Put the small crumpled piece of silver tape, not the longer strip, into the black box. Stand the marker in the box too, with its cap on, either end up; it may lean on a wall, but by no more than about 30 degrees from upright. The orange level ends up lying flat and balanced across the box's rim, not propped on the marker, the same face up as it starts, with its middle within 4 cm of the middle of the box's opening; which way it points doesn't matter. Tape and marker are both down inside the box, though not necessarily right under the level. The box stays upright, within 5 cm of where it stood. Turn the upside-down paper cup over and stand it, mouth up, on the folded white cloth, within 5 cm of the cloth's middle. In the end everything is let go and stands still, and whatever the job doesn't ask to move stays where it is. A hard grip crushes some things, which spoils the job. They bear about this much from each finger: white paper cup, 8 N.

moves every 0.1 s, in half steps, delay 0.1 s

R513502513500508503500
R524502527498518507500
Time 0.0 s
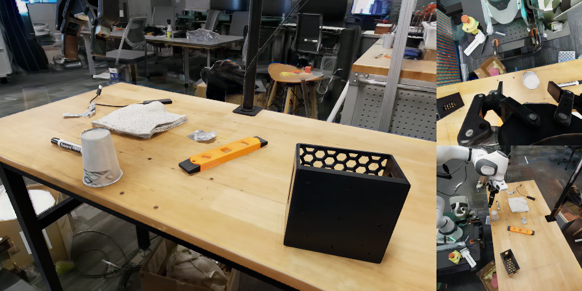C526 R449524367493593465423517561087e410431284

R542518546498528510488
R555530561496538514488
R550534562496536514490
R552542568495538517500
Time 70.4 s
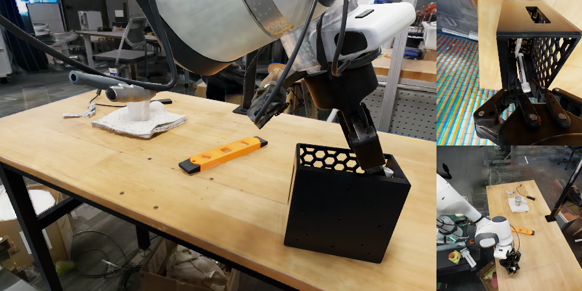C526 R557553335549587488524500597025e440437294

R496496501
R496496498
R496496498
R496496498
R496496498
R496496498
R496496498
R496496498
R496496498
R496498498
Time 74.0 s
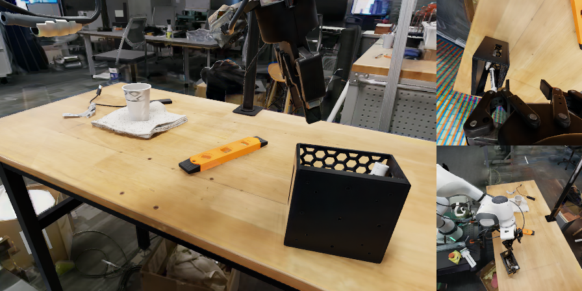C526 R535540358534594504492499600064e427433291

R459536579495468519500
R463534581494468518500
R465534584492468519500
R467534586492470519500
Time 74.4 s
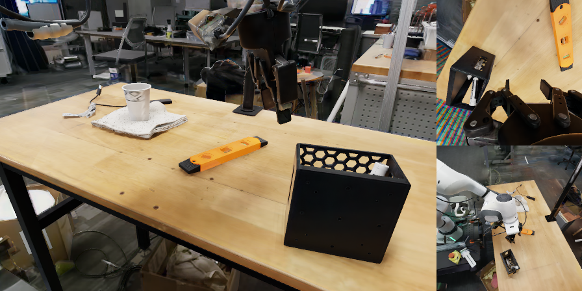C526 R526544369525597507476499597064e428434294

R466536589492470519500
R468536590491468518500
R468536588491468518500
R466538589489468519500
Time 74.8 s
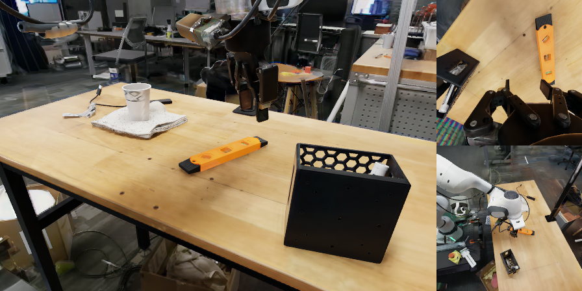C526 R518548380515599507461499592064e431435299

R470538584491470518500
R476536578490474516500
R483532568493478513500
R496524549495486509500
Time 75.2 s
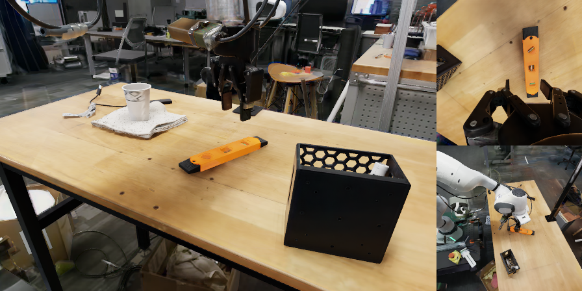C526 R510552389507600505447500585064e434438305

R501526540495490509500
R504526533495490507500
R502528532495490507500
R502526532495492507500
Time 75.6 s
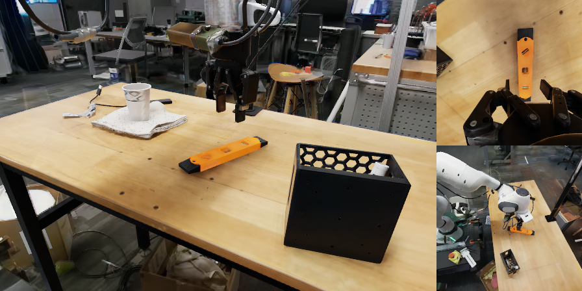C526 R508555393504600503442500582064e437440308

R503524529495494507500
R504522527497494505500
R504522527497494505500
R504522527497494505500
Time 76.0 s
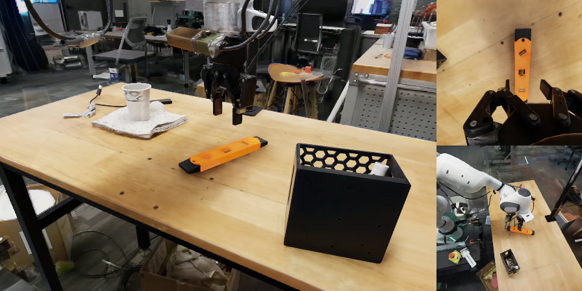C526 R507558396502600502439500579064e438441310

R506520523497496505500
R509516521497496505500
R509512518
R511508517
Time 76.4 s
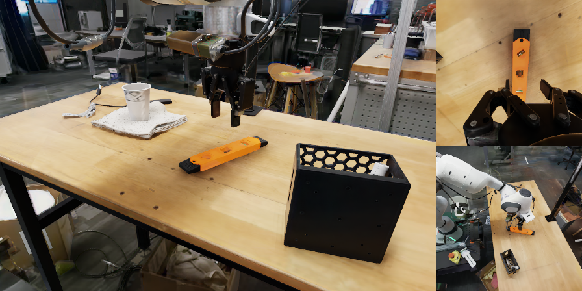C526 R506559397501600501437500578064e439442311

R510508515
R510508515
R508508514
R508508509
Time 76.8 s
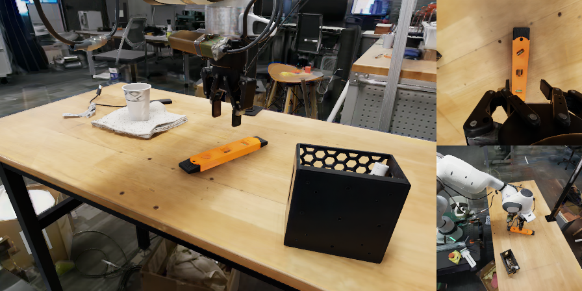C526 R507560398500600500437500578064e440443312

R505504503
R503502500
hold
R499496496
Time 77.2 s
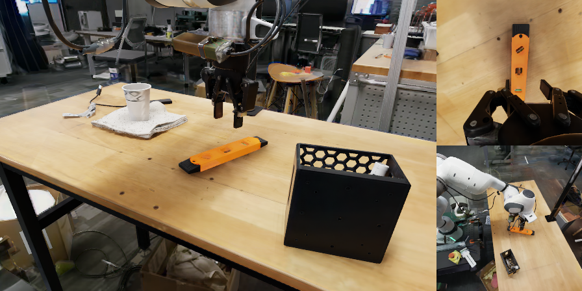C526 R508561399499600500437500578064e442444314

R497496497
R497496497
R497496497
R497496497
R497496497
R497496497
R497496497
R497498497
R497498497
R497500497
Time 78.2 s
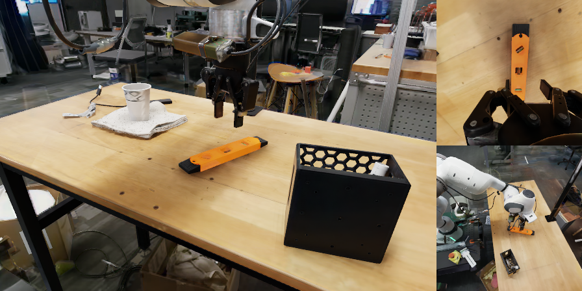C526 R508560399499600500437500578064e442444314

R497500497
R497500497
R497502497
R497502497
R499522496
R501542494
R502560496
R508570501
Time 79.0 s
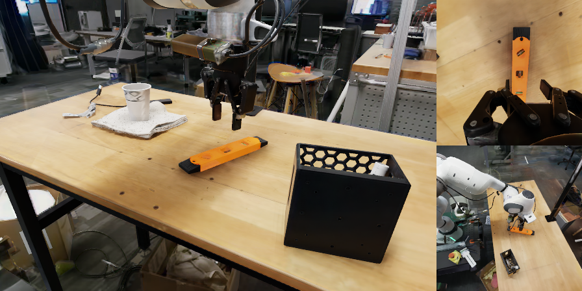C526 R506562398498600499437500578064e442444314

R512566508
R517560512505498496500
R518554513503498495500
R518540513503498495500
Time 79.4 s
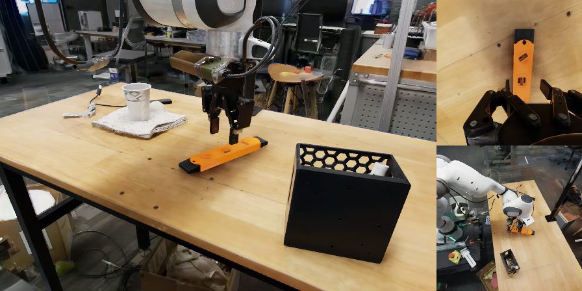C526 R506570396497600499437500578064e444445315

R518538513503498495500
R518534513503498495500
R518534513503498495500
R517530512503498495500
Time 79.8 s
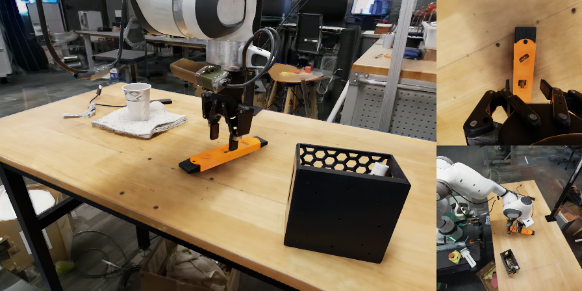C526 R506573397497600499437499578064e445447316

R519532511503498495500
R519532511503498495500
R519534511502498493500
R517532512502498493500
